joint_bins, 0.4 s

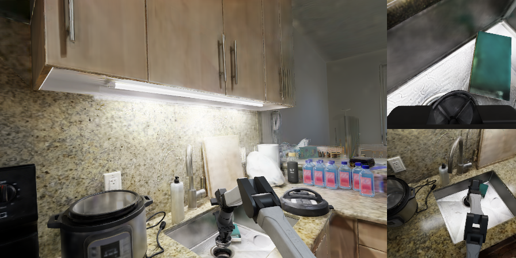R joints -32 155 125 -23 2 3, 514 -330 51, 48 -35 -80, -58 -81 1, 12. Camera -46 402 576, 71 -71 1, -71 -71 -4

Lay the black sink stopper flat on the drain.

128 133 117 144 127 128 0
